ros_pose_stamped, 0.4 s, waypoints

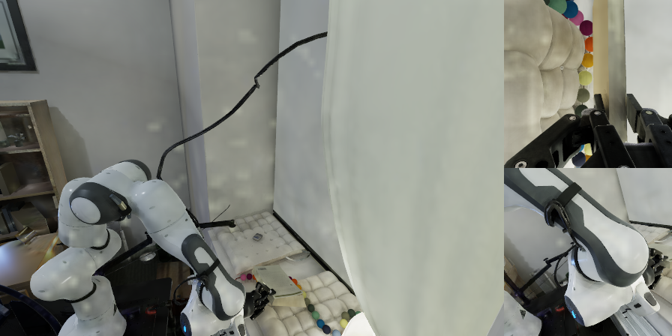R 606 -69 148, 86 40 -33, 29 16 94, 25. Camera 392 -695 896, 21 92 -34, 98 -22 0
pose: {position: {x: 0.6060, y: -0.0685, z: 0.1482}, orientation: {x: 0.431, y: 0.692, z: 0.486, w: 0.315}}
gripper: {position: 0.0254}

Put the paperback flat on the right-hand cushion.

pose: {position: {x: 0.6269, y: -0.1295, z: 0.1671}, orientation: {x: 0.449, y: 0.666, z: 0.495, w: 0.332}}
gripper: {position: 0.0000}
